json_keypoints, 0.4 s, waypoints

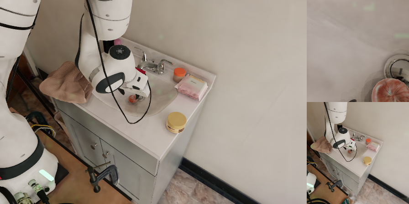R 489 8 -83, 36 18 -91, 25 -96 -9, 65. Camera -34 -413 540, 62 34 -70, 54 -84 7
{"arm": {"points": [445.2, -14.2, 26.3, 478.2, 48.9, -79.2, 499.8, -33.1, -87.1]}}

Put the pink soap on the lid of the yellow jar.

{"arm": {"points": [460.3, -17.7, -1.9, 494.5, 45.8, -106.9, 519.0, -36.0, -113.5]}}
